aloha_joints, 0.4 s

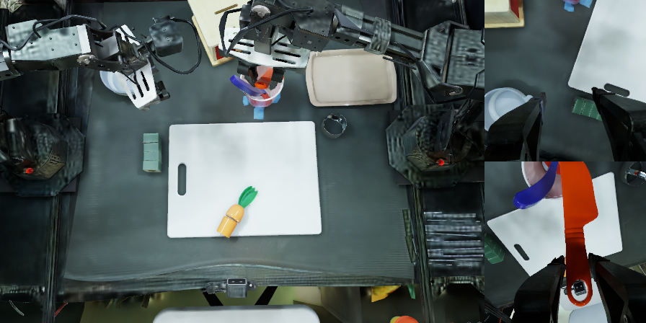R joints -16 14 -25 7 104 95, 72 -60 260, -13 -4 -99, -30 -95 8, 23. L joints 14 -17 20 2 65 -10, 93 144 224, 12 -34 -93, -92 -39 2, 50. Camera -223 -18 982, 20 0 -98, -2 -100 0
[0.248, -0.302, 0.352, 0.043, 1.131, -0.181, 0.82, -0.274, 0.248, -0.435, 0.124, 1.818, 1.659, 0.37]

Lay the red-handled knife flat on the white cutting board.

[0.344, 0.007, 0.045, -0.124, 1.289, -0.032, 0.79, -0.078, 0.112, -0.294, -0.065, 1.772, 1.755, 0.00]
